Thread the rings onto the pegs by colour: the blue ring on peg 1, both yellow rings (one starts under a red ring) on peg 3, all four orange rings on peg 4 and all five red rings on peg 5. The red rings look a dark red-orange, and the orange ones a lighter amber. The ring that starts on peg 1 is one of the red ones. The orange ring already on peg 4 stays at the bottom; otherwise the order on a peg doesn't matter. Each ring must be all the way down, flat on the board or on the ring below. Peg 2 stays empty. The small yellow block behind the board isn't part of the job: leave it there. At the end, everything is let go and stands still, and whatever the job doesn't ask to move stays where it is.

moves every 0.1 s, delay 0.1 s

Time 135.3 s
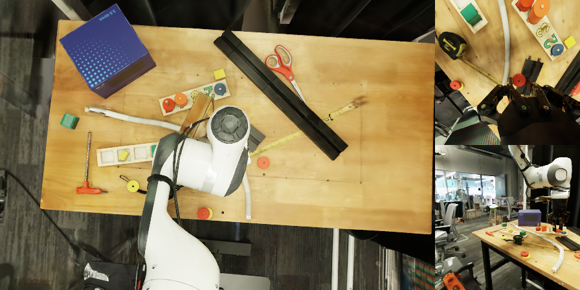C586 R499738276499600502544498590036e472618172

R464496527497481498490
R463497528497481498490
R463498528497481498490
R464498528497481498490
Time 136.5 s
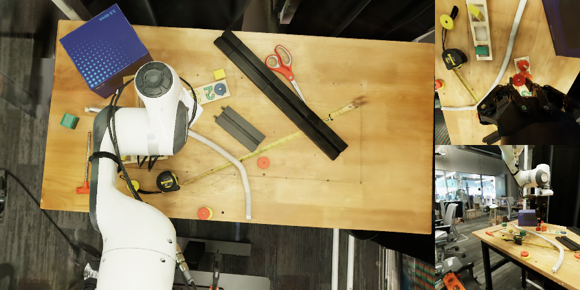C586 R466736297498600502491498600036e465628183

R491502511498493498490
R492501509498493498490
R493502508498492497490
R492502507497490497490
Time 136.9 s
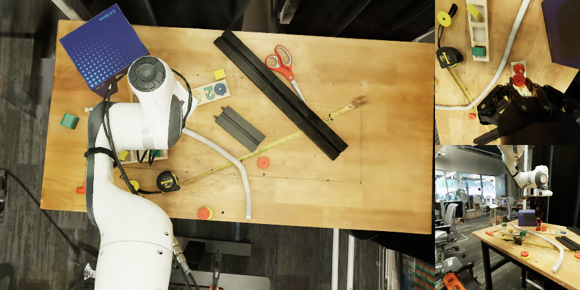C586 R463737299498600502484498599036e465630185

R491503507497490497490
R491503508498489498490
R492503507498491498490
R495502505498494498490
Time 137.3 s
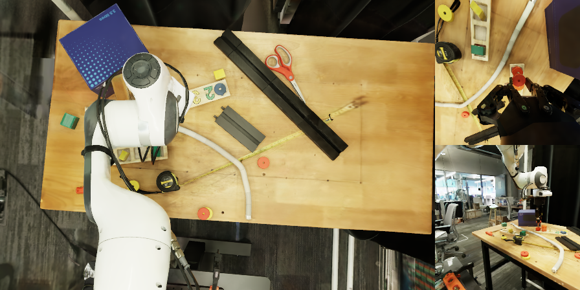C586 R460737301498600502473498596036e464632186

R497501504498497497490
R499500503498498497490
R499500502498499497490
R499500501497499498490
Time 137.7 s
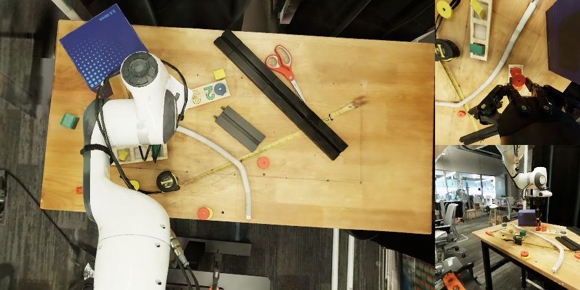C586 R459738302498600502470498595036e464633187

R499500501497499498490
R499500502
R499501503
R500501502
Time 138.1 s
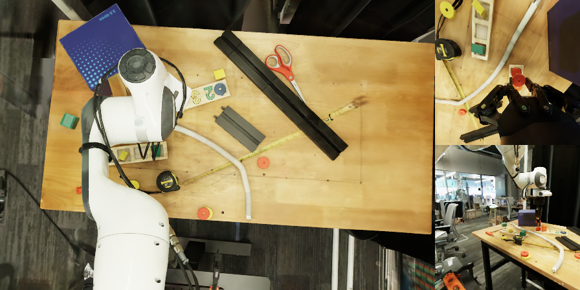C586 R459737302499600500469500595036e464634187

hold
hold
hold
R501499499
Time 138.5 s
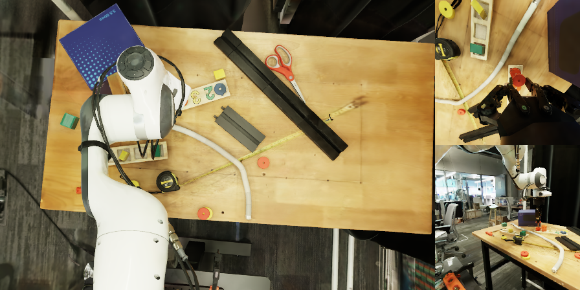C586 R459738302500600499469501595036e463635188

hold
hold
hold
hold
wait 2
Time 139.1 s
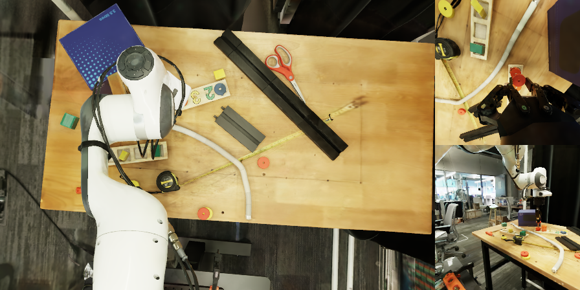C586 R459738302500600499469501595036e463635188

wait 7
R500500498
hold
R500501498
R500501498
R500501498
R500502498
R500502498
R500502499
hold
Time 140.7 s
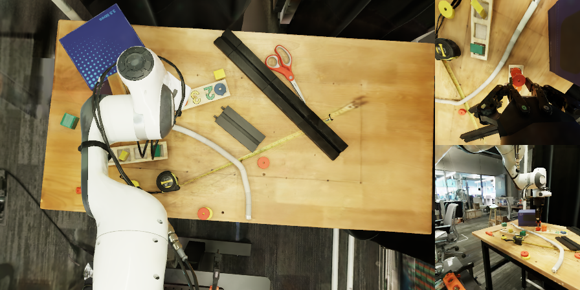C586 R459738302500600499469501595036e463635188

hold
R500501501
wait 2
R500501501
hold
R500502501
hold
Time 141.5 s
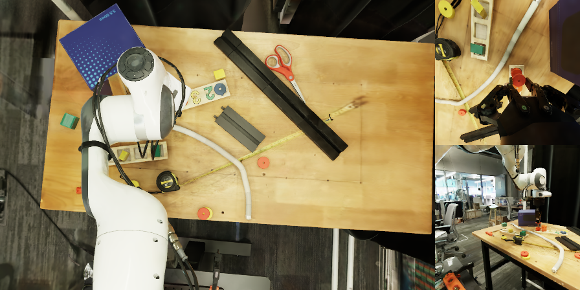C586 R459739302500600499469501595036e463635188

hold
hold
R500501501
hold
R500501500
R500502500
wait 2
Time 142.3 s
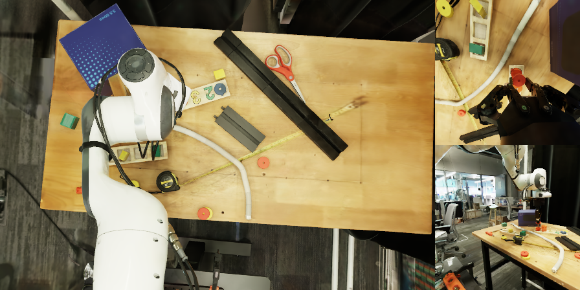C586 R459739302500600499469501595036e463635188

R500502501
hold
R500502501
R500502501
R500502501
R500503501
R500503501
R500503501
R500503501
R500503501
R499503501
R499503502
R500504501
R499505501
R499507501
R499509501
R500512501
R500515501
R500514501
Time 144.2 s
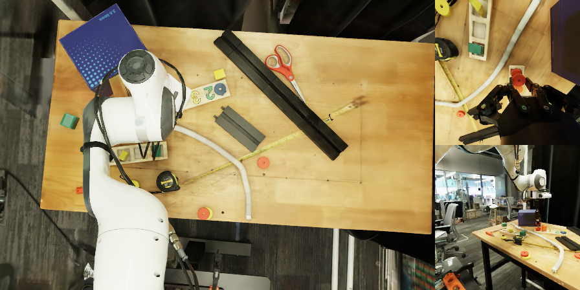C586 R459741302500600500469500595036e463635188

R500511501
R500507501
R500504501
R500505501
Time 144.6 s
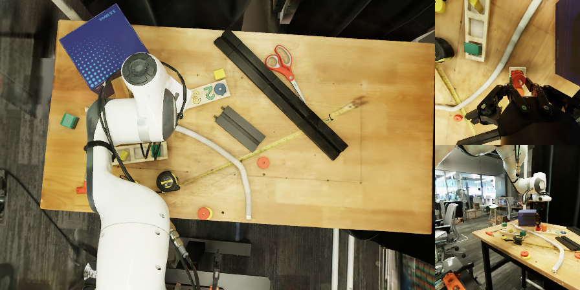C586 R459746302500600499469501595036e463637190

R500506501
R501506501
R501505500
R500504500
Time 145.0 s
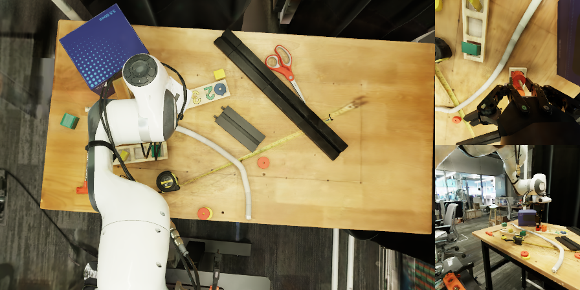C586 R459747302500600499469501595036e463638190

R500503500
R500503500
R500503500
R500503500
R500503500
R500503500
R500503500
R500503500
R500501500500500500518
R500499500500500500518
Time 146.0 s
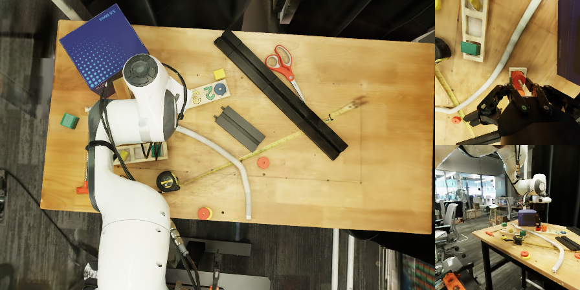C586 R459748302500600499469501595036e463638190

R500490500500500500518
R500479500500500500512
R500469500
R500460500
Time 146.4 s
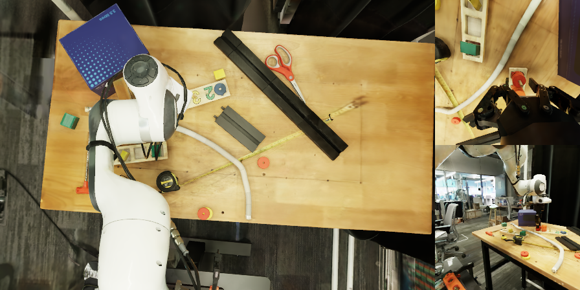C586 R459748302500600499469501595054e463638190

R495460487500492500500
R490464473499483500500
R485472458498476500500
R481477447497472499500
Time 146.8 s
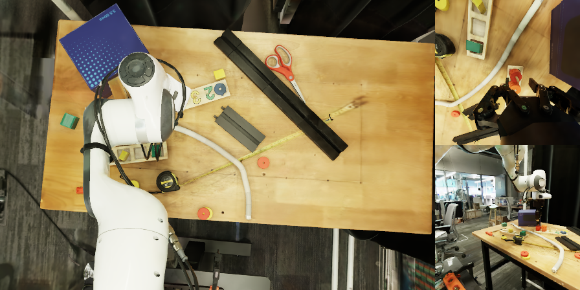C586 R458741303500600502465498594054e463635188

R486482456498478499500
R487484454499478499500
R487485452500476499500
R491487460501480499500
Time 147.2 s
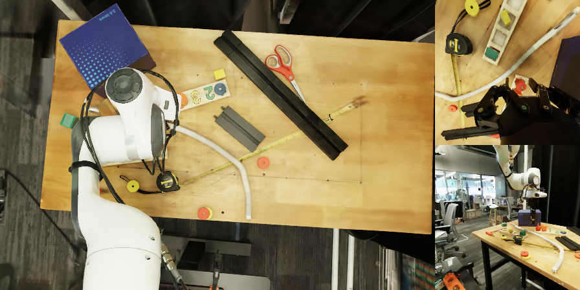C586 R453739292499600499445500584054e463627182

R490487457501478499500
R489487453501475498500
R492487462501480498500
R490488458501478498500
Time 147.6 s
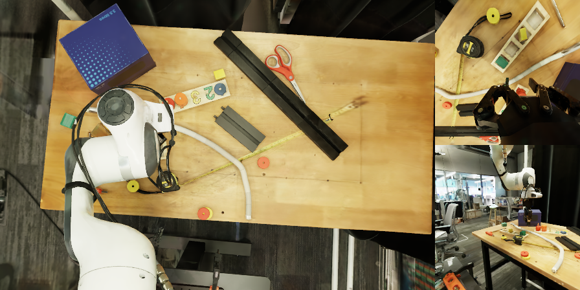C586 R448739281499600499427500569054e463620175

R489489455501476499500
R492489463501480499500
R491490460501479498500
R490490458501476498500
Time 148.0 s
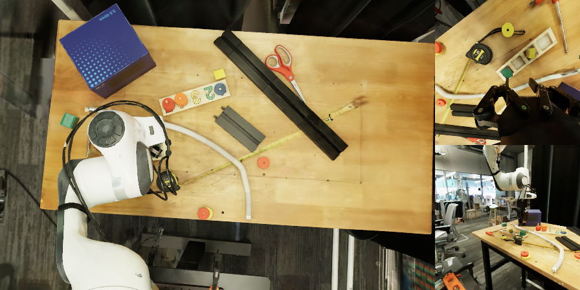C586 R443740271498600499416499553054e462615169

R493490466501480498500
R492492462501478498500
R491493459502476498500
R494493467502480498500
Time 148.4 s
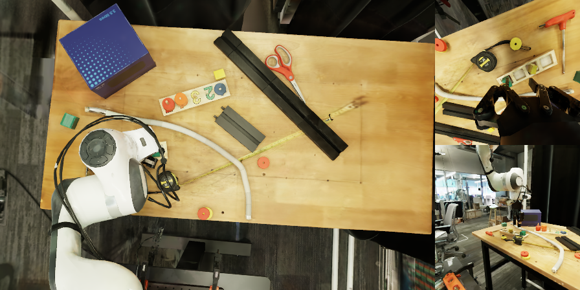C586 R439741262498600498407499536054e462612164

R493494464502479498500
R493494465502479498500
R494494468502480498500
R494495471502481498500
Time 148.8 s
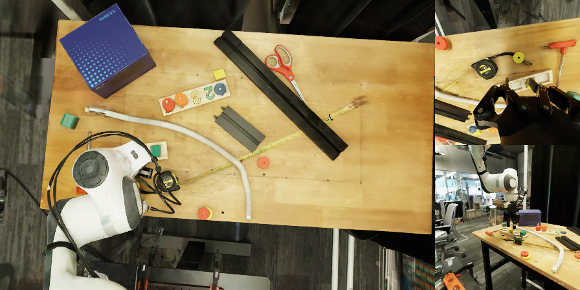C586 R435743252499600499402499518054e461609159

R496495475502482498500
R497495479502483499500
R499495482501485499500
R500494486501488499500
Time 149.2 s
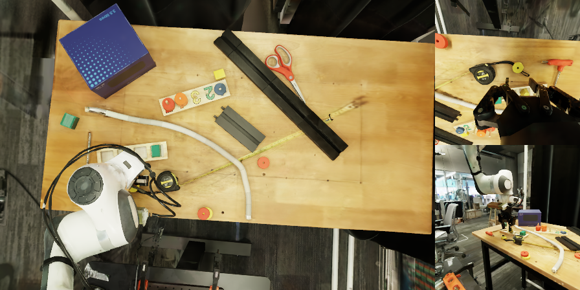C586 R433744245499600499400499502054e461608156

R501492490501491499500
R500493492502490499500
R499493492502487499500
R499494492502485499500
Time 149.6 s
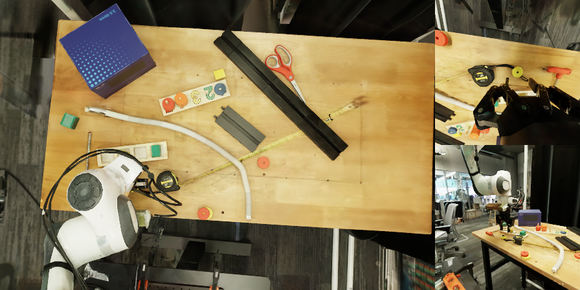C586 R432745243499600498400499495054e460607155

R499495491502484499500
R501493494502488499500
R502492496501492499500
R503490498501494498500
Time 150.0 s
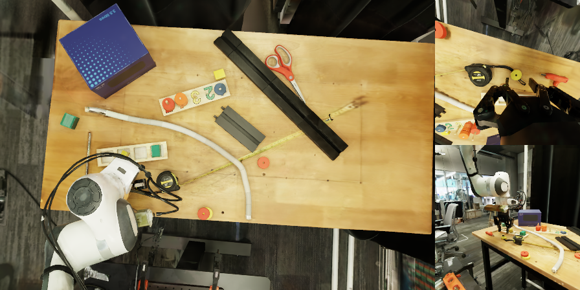C586 R431747240499600499402498482054e460607155

R503489499502496498500
R502489499502496498500
R502489499502497498500
R503490499501497499500
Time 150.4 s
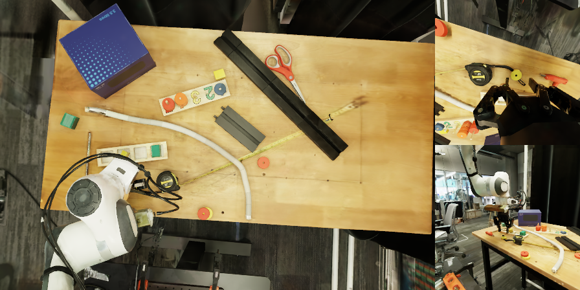C586 R431747240499600499402499480054e460607154

R503493498
R503497498
R501500498
R500501498
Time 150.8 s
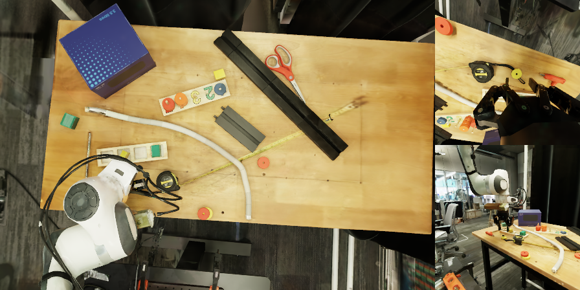C586 R432744240500600501403500478054e460606152

hold
hold
hold
hold
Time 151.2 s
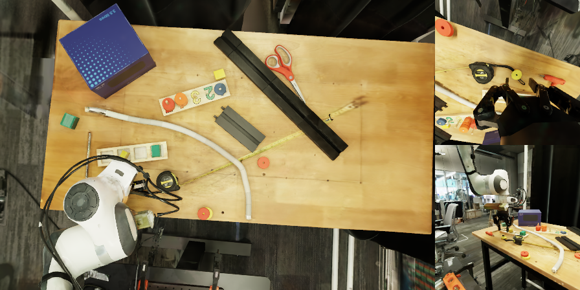C586 R432744240500600500403500477054e460606152

R499500502
R499500502
R499500502
R499500502
R499500502
R499500502
R499500502
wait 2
R499502501
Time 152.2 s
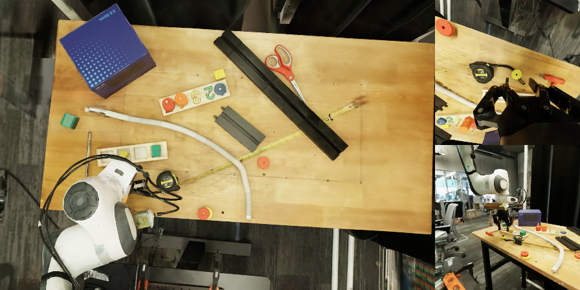C586 R432744240500600500403500477054e460606152

R499502500
R499505500
R499508500
R499515501
R499520502
R499522503
R500520505
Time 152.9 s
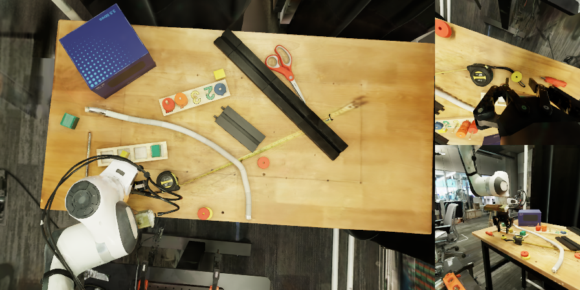C586 R432747239500600498403499477054e461607154

R500518506
R501515507503502500500
R501513507503502500500
R501512506503502500500
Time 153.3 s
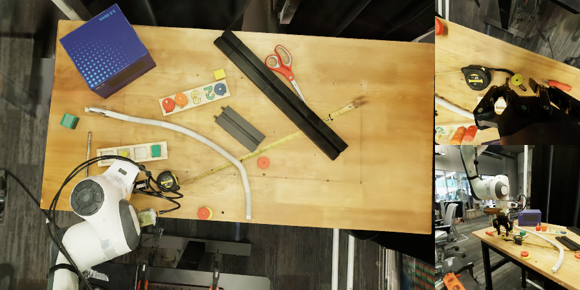C586 R431752239500600497403499476054e461608157

R500512506503502499500
R500512506503502499500
R500510505503502500500
R499507505503502500500
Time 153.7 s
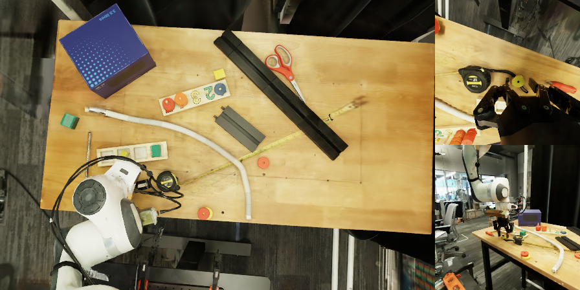C586 R432755239500600498403499477054e461609159

R499505505503502500500
R499503505503501500500
R499502505503501500500
R499502505503501500500
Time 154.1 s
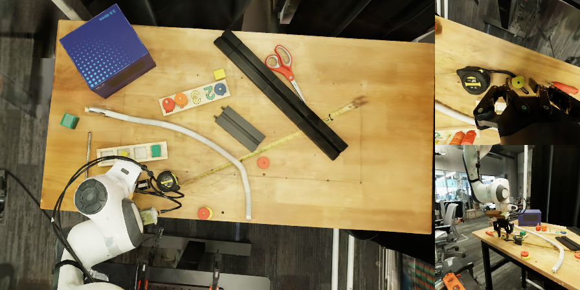C586 R432755239500600498403499477054e461610160

R500502503
R500502501
hold
hold
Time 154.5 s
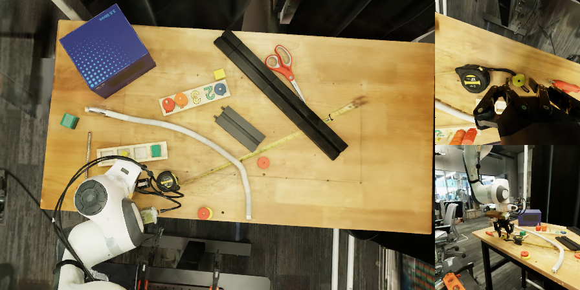C586 R431756240500600500403500478054e461610161

hold
hold
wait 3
R501499499500500500460
R501499499500500500460
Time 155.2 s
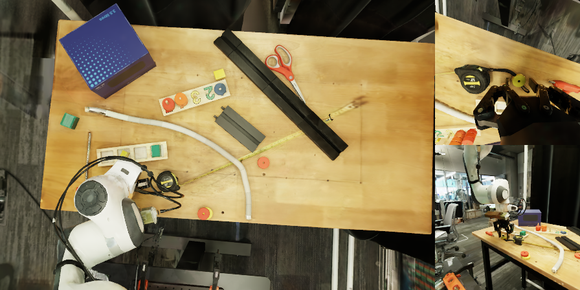C586 R431756240500600500402500478054e461610161

R500499499500500500460
R500499500500500500460
R500499500500500500464
R500499500500500500464
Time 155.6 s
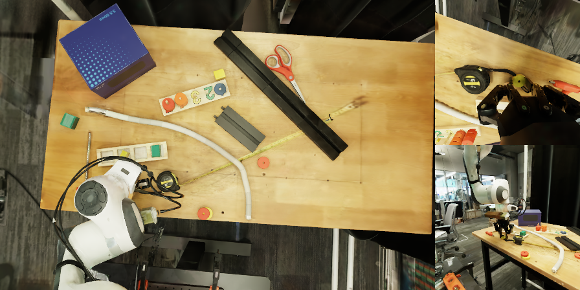C586 R431756240500600500402500478036e461610161

R500499500500500500464
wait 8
R500495500
R499491500
R498484500
R497478499
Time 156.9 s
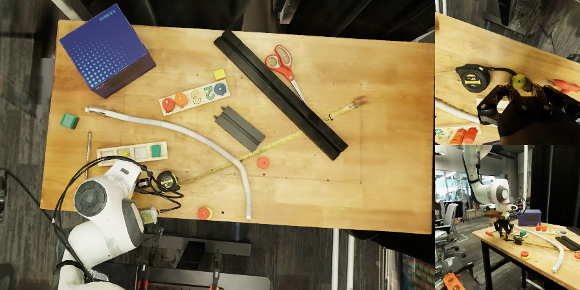C586 R431756241500600501402500478036e461610161

R497471497
R497467495
R506467506497507500490
R514469517497514501490
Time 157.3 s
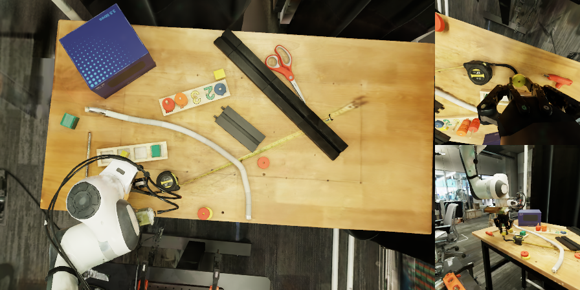C586 R431748242500600502402501479036e460608156

R515477519497515501490
R518483526497518501490
R519487531497520501490
R517490530497519502490
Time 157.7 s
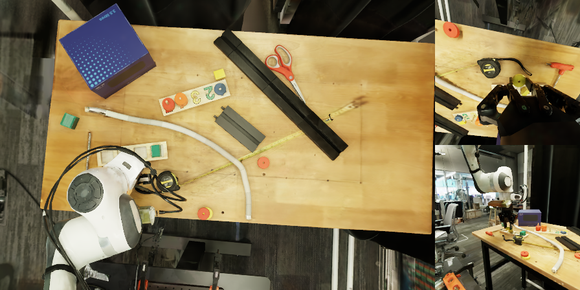C586 R437740247501600503400501493036e461606153

R518493535497520502490
R519496538496521502490
R517499537496519502490
R518500540496520502490
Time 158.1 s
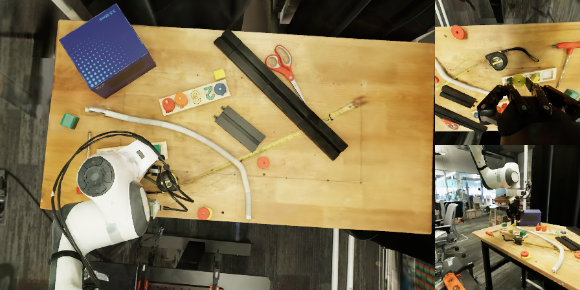C586 R443736255502600504401501511036e463607154

R519501542496521502490
R517502538496519502490
R519503540496520502490
R520504542496521503490
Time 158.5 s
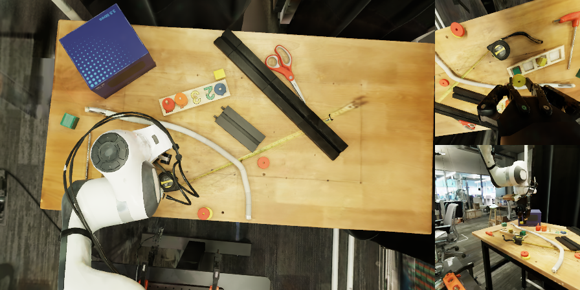C586 R451733266502600503405501532036e465610161

R518505539496519503490
R519506541497520503490
R520507543497521503490
R517508539496519503490
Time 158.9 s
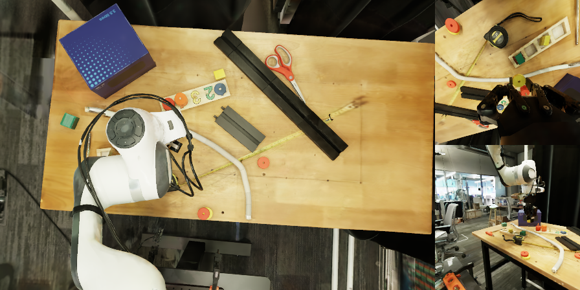C586 R458732275502600503412500548036e466613166

R518510541496520503490
R519511543496521503490
R517512540497519503490
R518515542497520503490
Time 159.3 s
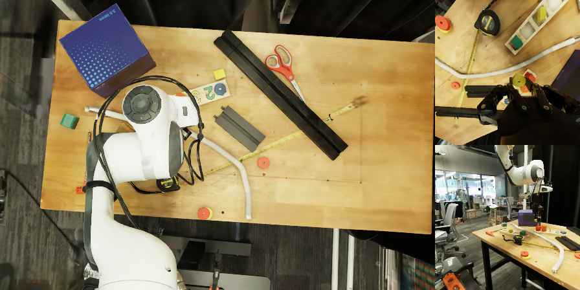C586 R466731287502600503425500567036e468619174

R518518542497520503490
R516518539497519503490
R514521536497518503490
R510522531497517503490
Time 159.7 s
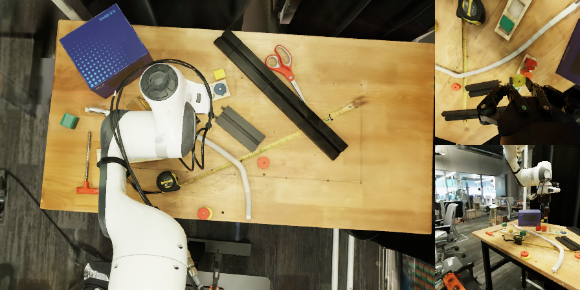C586 R472733296502600503438499578036e469626181

R507522527497515503490
R505520523497512503490
R503518519497510503490
R500514514497507502490
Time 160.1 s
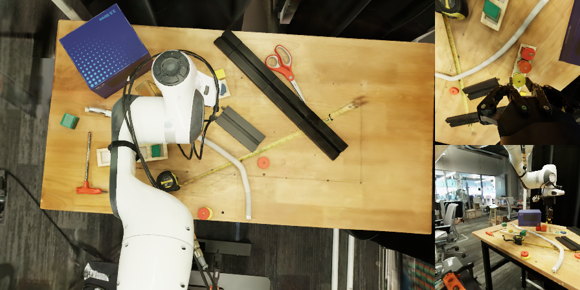C586 R477737303502600503451499587036e470634187

R498514511497508502490
R497514508497509503490
R497516508497511503490
R498517507497511503490
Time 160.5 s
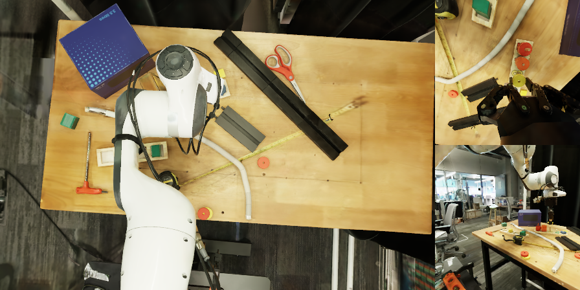C586 R479739306502600503459498591036e470637189

R498517507497512502490
R497515506497509502490
R495513504497505502490
R494511503497503502490
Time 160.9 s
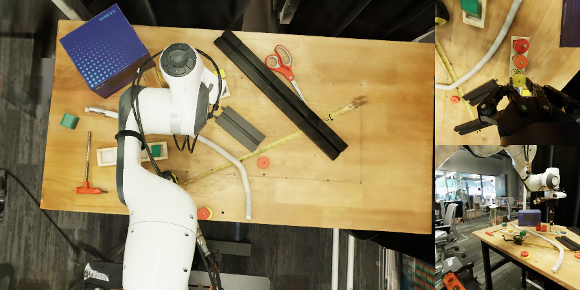C586 R480741307502600502467498595036e470639191

R494509502497502502490
R495509501497501502490
R495509501497501502490
R496508501498500502490
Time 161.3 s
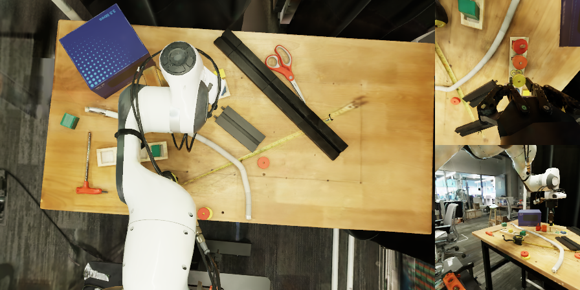C586 R479742308501600501470499595036e470641192

R497506502
R499503501
hold
R501498500
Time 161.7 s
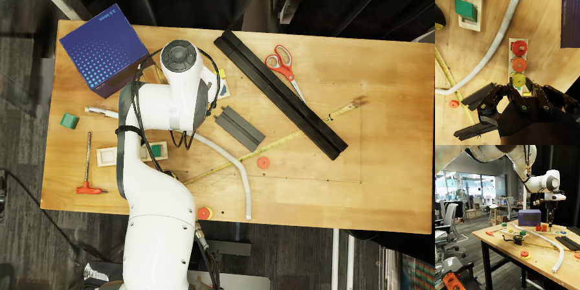C586 R478744308500600500470500596036e470643193

R501498499
R500498499
hold
hold
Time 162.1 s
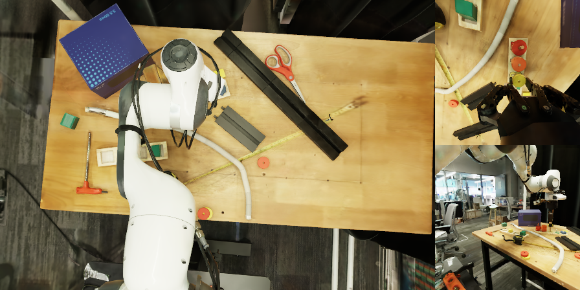C586 R478743309500600500470500595036e470643193

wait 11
R500500498
R499500498
R499501498
R499501498
R499501498
